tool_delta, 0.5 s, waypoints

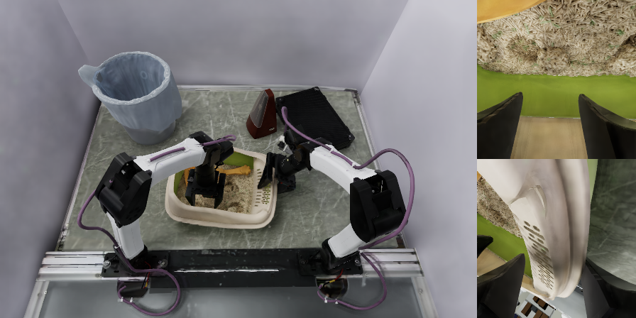R 119 860 408, -53 85 3, 85 53 -8, 60. L -92 866 347, -4 99 -16, 99 3 -10, 67. Camera 946, 2 86 52, 100 -2 0

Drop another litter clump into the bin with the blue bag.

R500500500500500500460 L507502557499507501501
